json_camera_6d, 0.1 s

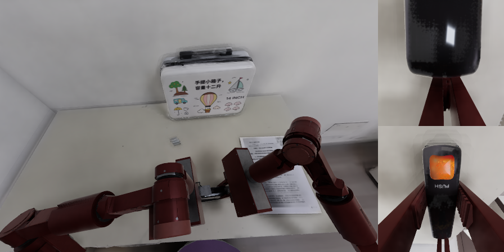R 113 218 502, -30 58 76, 14 81 -56, 29. L 26 241 508, 21 54 82, 14 81 -57, 0. Camera 588, -5 -57 -82
{"right": {"position": [0.113, 0.218, 0.502], "rotation": [0.944, 0.062, 0.323, 0.139, 0.814, -0.564], "gripper": 0.029}, "left": {"position": [0.026, 0.241, 0.508], "rotation": [0.968, -0.234, -0.090, 0.144, 0.811, -0.567], "gripper": 0.000}}

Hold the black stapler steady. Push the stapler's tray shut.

{"right": {"position": [0.113, 0.218, 0.502], "rotation": [0.944, 0.060, 0.325, 0.142, 0.814, -0.563], "gripper": 0.017}, "left": {"position": [0.022, 0.240, 0.505], "rotation": [0.967, -0.239, -0.089, 0.149, 0.811, -0.566], "gripper": 0.000}}
